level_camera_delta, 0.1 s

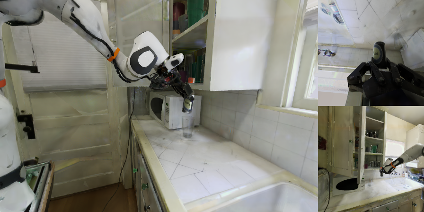R 145 88 622, 63 75 19, -32 2 95, 47. Camera 390, 0 20 98, 100 0 0

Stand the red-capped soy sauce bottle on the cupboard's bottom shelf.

R482425509502499499460
